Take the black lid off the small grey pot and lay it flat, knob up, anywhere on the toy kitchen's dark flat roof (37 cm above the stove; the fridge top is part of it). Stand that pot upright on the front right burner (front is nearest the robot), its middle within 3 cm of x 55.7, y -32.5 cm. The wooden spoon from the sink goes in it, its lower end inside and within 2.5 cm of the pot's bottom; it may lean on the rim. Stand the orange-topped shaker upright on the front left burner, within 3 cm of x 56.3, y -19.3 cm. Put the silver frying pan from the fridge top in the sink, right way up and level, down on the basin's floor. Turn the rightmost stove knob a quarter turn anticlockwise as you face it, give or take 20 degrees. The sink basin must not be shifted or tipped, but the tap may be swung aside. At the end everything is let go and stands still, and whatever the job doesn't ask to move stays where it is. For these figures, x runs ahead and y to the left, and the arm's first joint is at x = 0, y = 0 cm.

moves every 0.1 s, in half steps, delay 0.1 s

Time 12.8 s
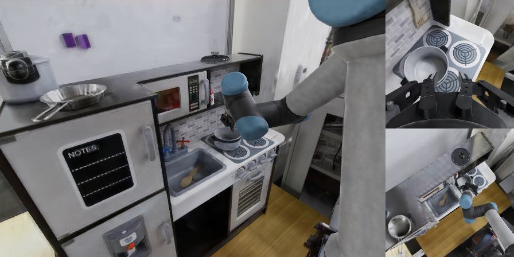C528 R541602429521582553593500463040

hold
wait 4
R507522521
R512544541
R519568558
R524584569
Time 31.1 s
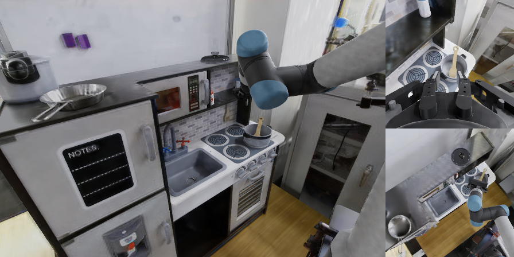C528 R548567425522580557596493472034

R357350372468484503500
R349358371468484503500
R346362373470484502500
R341366372470484504500
R339366372470484504500
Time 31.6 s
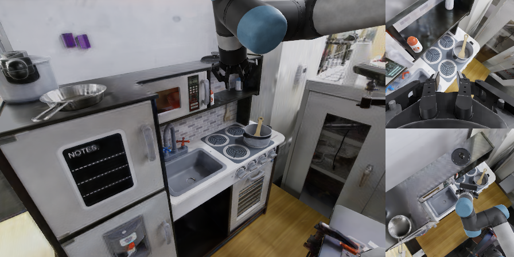C528 R526546406516588544598491482034

R339368372470484504500
R337372373470482504500
R337382369470482504500
R334390365472484504500
R331404359472484504500
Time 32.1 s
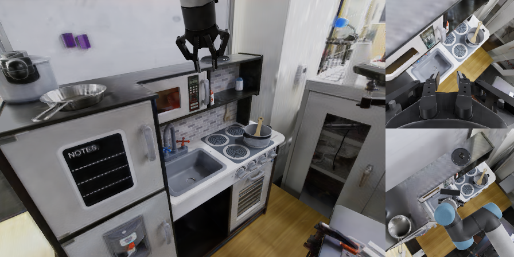C528 R501527388511595530599491492034

R329418354472484504500
R326436350473484506500
R323450344473484506500
R323468340475484506500
R324482338475486506500
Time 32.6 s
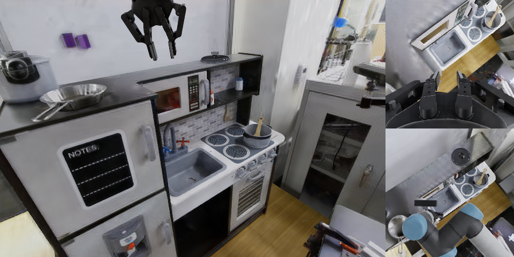C528 R475516366506598517600494501034

R324494336477486506500
R326502334477486507500
R332506339479486507500
R340508346479486507500
R368508372482490505500
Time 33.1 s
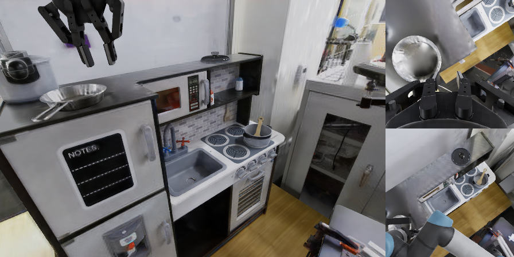C528 R449515343502600506600498509034

R396506398486492504500
R431504431492494503500
R459504458496496501500
R478502475
R488502486
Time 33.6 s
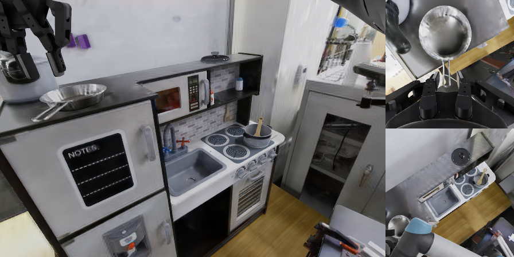C528 R437516331500600500599500512034

R493500493
R495500495
R497500496
hold
hold
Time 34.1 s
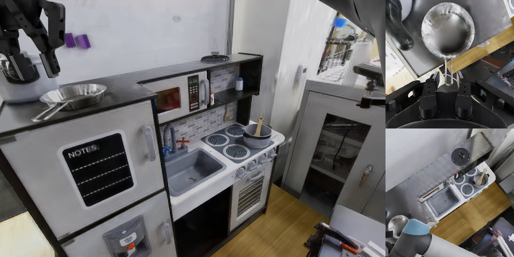C528 R436516330501600500599499513034

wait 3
R501522506
R501544510
R502570514
R502590516
R502586514
R503576510
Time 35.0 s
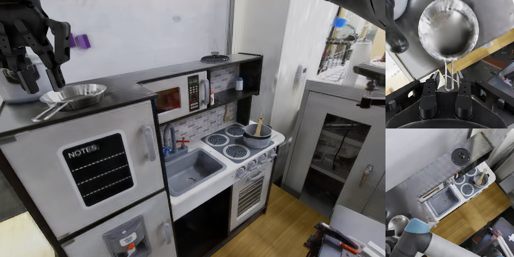C528 R436525331501600500599499513034

R503554506500500502466
R505534503500500502466
R505518503500500502466
R503508504
R503502504500500500481
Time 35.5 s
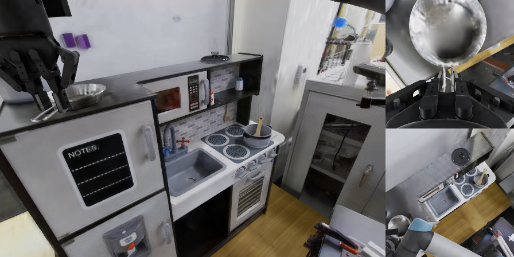C528 R436531331500600500599500513018

R503502504498502500482
R505480505498502500482
R507458507498502500482
R511444508
R514438512
R512452510
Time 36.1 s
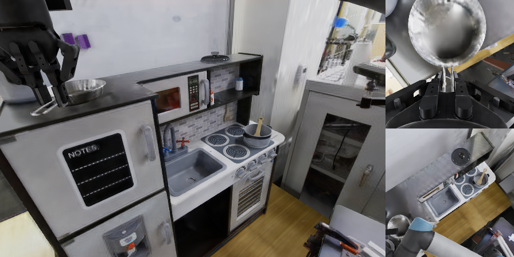C528 R437527332500600499599500512018

R507466509
R505480505
R503490504
R500494502
hold
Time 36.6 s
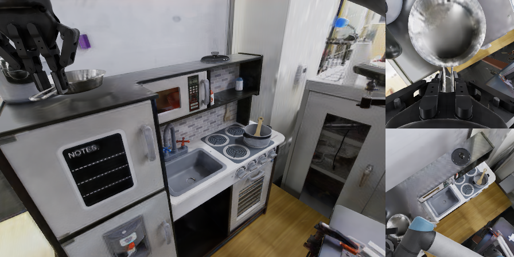C528 R438523333500600499599500512018

hold
hold
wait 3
R519502519502506500490
R540500539502512502490
R578500573503524504490
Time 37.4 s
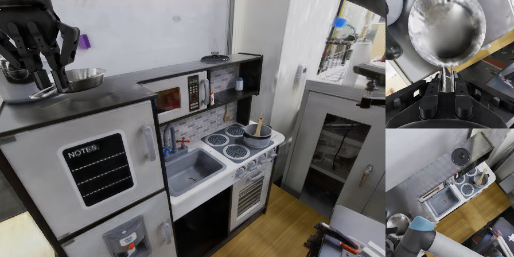C528 R439523334500600500599500511018

R611498605505534505490
R639496631505544505490
R658496648505550507490
R669496657507554507490
R676498662507556507490
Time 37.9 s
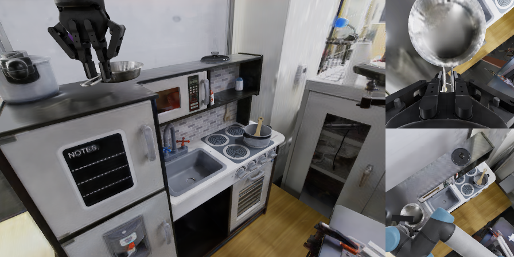C528 R457522352497600502600503491018

R676518660507558507490
R673536658507560509490
R652586639507558509490
R633628620508556511490
R595672583508548511490
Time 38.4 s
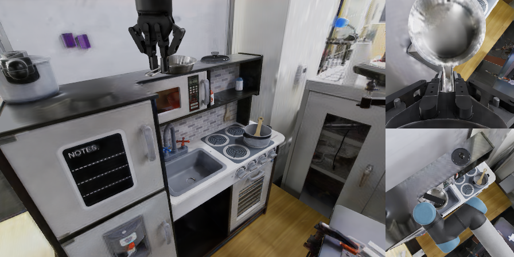C528 R481528376494600507592508462018

R567704553508542511490
R541724528508534511490
R524736511508530511490
R512740502507528509490
R508742499507526509490
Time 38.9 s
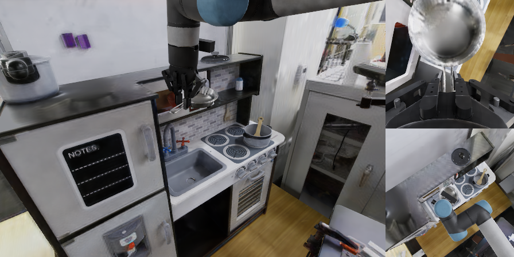C528 R489560383490599512582515445018

R499742504505522509490
R494744511505520507490
R481742525503514506490
R473738536503510504490
R468728543498506498490
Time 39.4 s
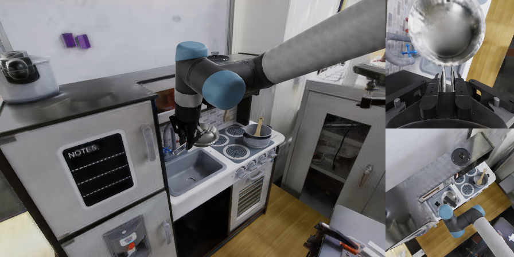C528 R487596386488598516575520437018

R466718545491504495490
R471696537482502487490
R476676528473500480490
R481652519473500480490
R486634514473500480490
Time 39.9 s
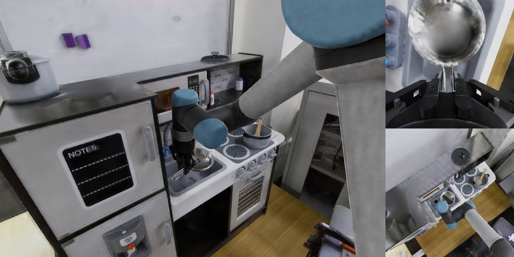C528 R483626392493599509575511435018

R491604507480500485490
R494580503486500490490
R496552501493500493490
R498532498
R497518496500500498514
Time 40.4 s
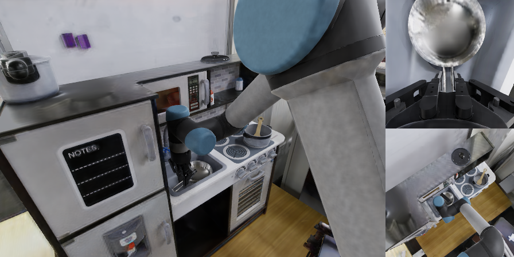C528 R482639394500600500575500434018

R497510496500498498514
R497506496500498500514
R497504496500498500514
R498502498500500500508
hold
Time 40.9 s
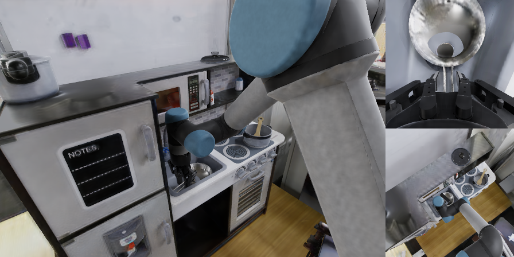C528 R481640394500600500576500435032

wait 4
R502472500505500503500
R502444500507500505500
R509398491518498515500
R516362483530496524500
R532352483531476534514
R546354485533454542514
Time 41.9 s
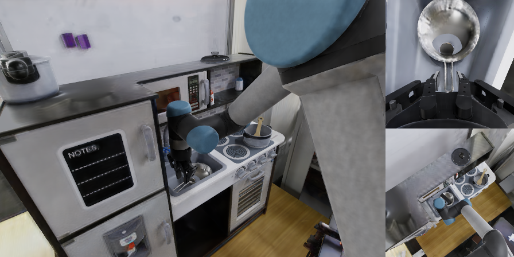C528 R482628392493599508576511436032

R562370493527428547514
R572384497522406549514
R577396503520394550500
R580402506520388550500
R581404512522390549500
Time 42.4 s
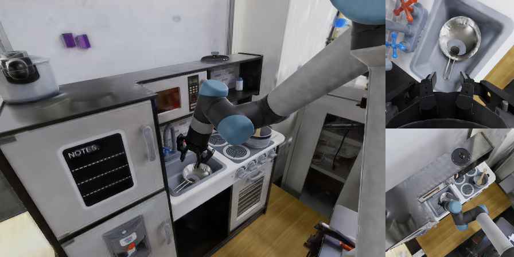C528 R491610392465593509590536475046

R583406516525394549500
R586408522530400550500
R587408527534404550500
R590408537540412553500
R592406545544416554500
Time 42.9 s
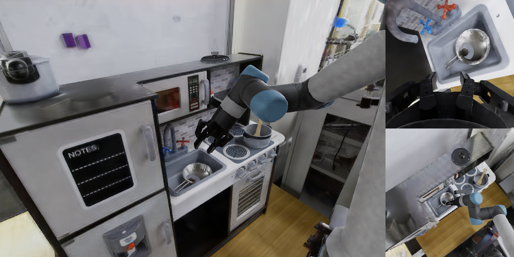C528 R504597395441581495576558529046

R595406553551424557500
R596406560553432559500
R597406564558440560500
R597408568558444560500
R592414573558450560500
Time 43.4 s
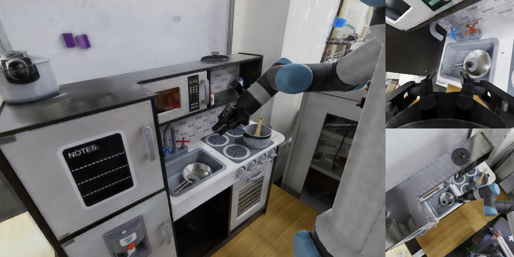C528 R518584403423563487539562568046

R588418576560452562500
R575424586560456562500
R567430595562458564500
R549438610564460565500
R532446623567464567500
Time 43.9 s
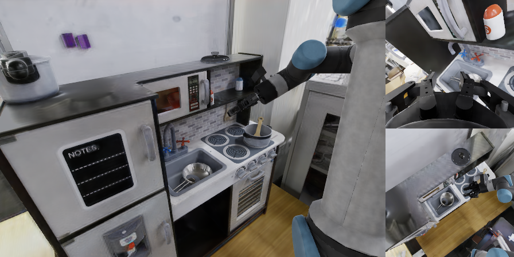C528 R529573415410540481501544590046

R510460632566468565500
R492470639566474563500
R484482622554480553500
R479490602545486542500
R482496569528492528500
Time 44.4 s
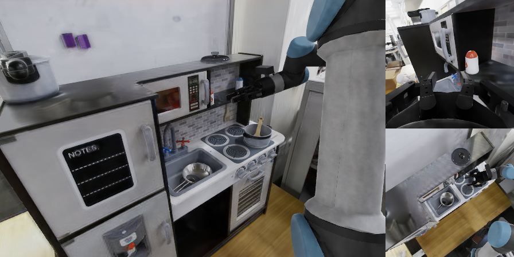C528 R529567434405518476477509597046

R488498542517496518500
R493500523509498509500
R498500510505500505500
R499500504
hold
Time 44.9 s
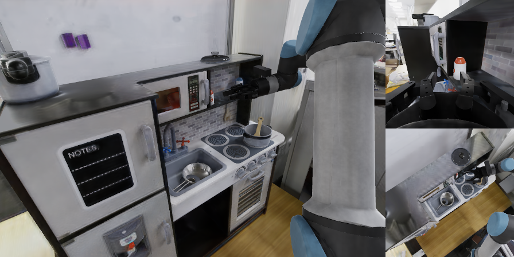C528 R528567439404512475475500597046

hold
hold
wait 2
R486502516
R474506530
R460508540
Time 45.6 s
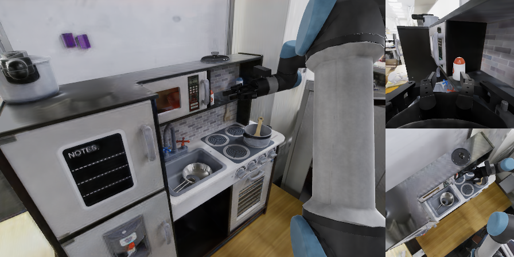C528 R527567440404512476475500597046

R450510544
R446508532
R447506522
R449504510
R452502501
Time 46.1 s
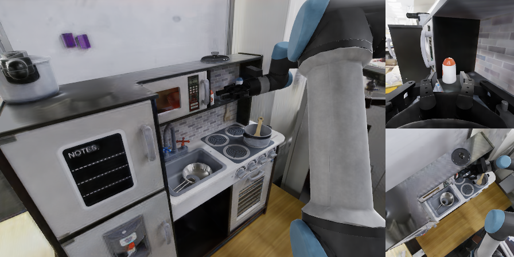C528 R519568445404512476475500597046

R453502495
R454500493
R458500490
R464498489
R474498492
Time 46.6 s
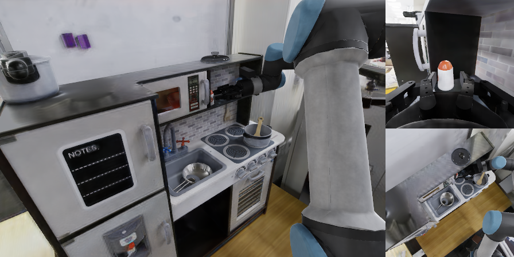C528 R513569445404512476475500597046

R483498494
R491498495
R495498497
R497498496
R497498496
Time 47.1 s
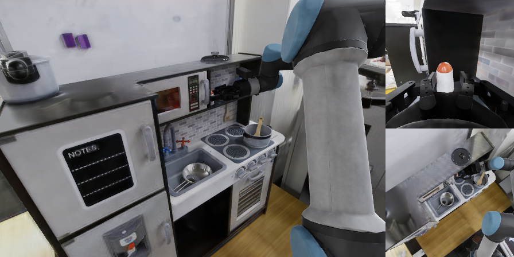C528 R511569445404512476475500597046

R497498496
R500498498
hold
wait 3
R502500500500500500460
R502500498500500500460
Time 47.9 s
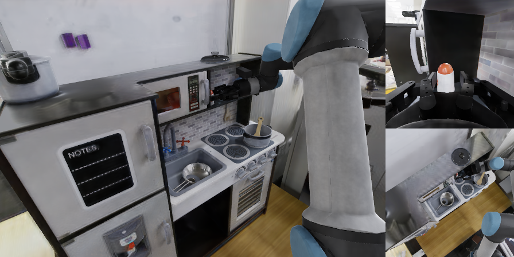C528 R511569444404512476475500597046

R502500498500500500460
R501500496
R502500498500500500469
R502500498500500500469
R521498491500500500469
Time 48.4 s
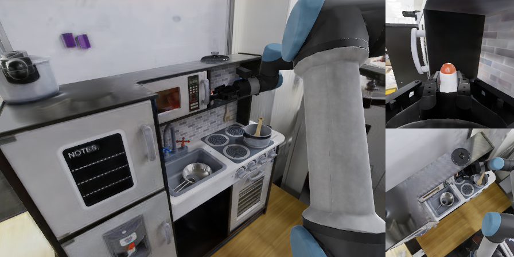C528 R511569444404512475475500597031

R538494484
R564492468
R585492457
R586490453
R580490452
